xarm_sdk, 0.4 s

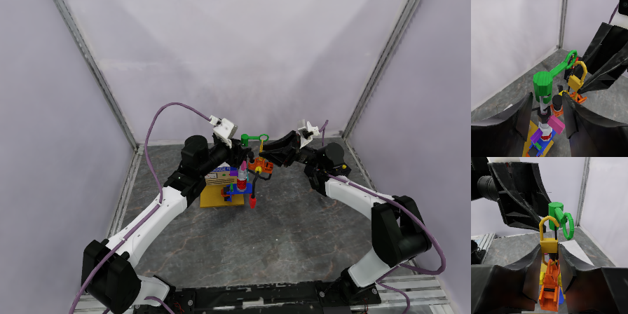R 365 -47 356, 21 94 28, 98 -22 -1, 24. L 381 25 371, 66 -75 0, -75 -66 0, 45. Camera -123 67 893, 65 -2 -76, -5 -100 -2
right.set_servo_cartesian([365.3, -46.7, 355.7, -1.9, -74.0, -100.9])
right.set_gripper_position(238)
left.set_servo_cartesian([380.7, 24.8, 371.0, 101.5, -89.7, 29.7])
left.set_gripper_position(446)

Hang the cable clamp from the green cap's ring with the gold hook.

right.set_servo_cartesian([364.9, -49.6, 351.6, -2.0, -73.7, -101.1])
right.set_gripper_position(0)
left.set_servo_cartesian([387.7, 23.2, 378.6, -39.2, -88.2, 171.1])
left.set_gripper_position(435)
